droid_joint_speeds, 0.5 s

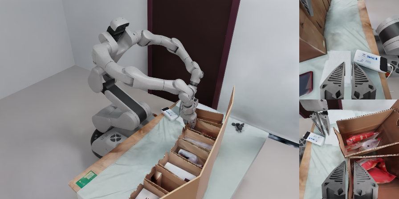R joints 31 -18 -95 -58 26 -34 64, 604 -9 137, 0 30 -95, 100 -1 -1, 31. L joints 4 67 70 -96 -19 11 -60, 443 184 50, -3 -50 -86, -100 6 0, 28. Base. Camera 1068 -1091 1144, -49 66 -57, 80 60 0

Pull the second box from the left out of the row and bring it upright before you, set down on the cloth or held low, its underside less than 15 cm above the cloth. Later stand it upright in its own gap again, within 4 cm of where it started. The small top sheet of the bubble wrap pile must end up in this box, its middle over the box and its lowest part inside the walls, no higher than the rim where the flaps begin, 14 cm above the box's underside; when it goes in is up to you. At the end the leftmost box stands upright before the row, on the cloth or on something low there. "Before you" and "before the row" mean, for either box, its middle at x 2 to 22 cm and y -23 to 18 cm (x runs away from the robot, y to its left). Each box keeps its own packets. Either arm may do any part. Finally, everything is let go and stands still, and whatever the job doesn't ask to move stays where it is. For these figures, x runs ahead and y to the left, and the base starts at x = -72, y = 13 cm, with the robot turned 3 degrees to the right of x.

[-0.03, 0.03, 0.00, 0.07, -0.01, 0.04, -0.01, 0.73, 0.01, -0.01, 0.01, 0.02, 0.01, -0.02, 0.01, 0.76, 0.000, 0.000, 0.000]
